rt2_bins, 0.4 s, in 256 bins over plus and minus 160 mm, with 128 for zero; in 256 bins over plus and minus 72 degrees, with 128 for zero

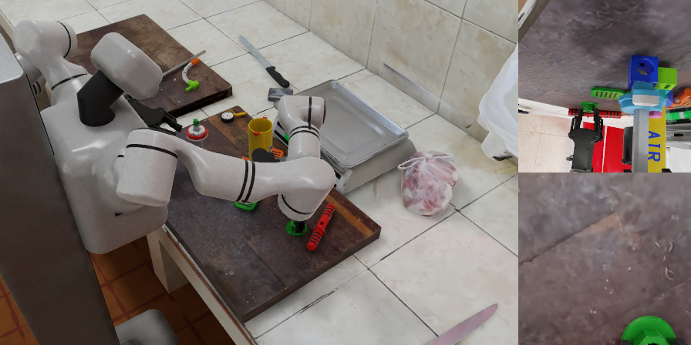R 341 -190 61, 2 1 -100, 45 89 1, 42. L 206 138 181, 53 -79 -31, 81 58 -10, 31. Camera -221 -833 1010, 42 60 -68, 82 -58 0

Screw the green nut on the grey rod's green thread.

0 128 128 125 128 128 128 83 140 112 104 129 119 128 130
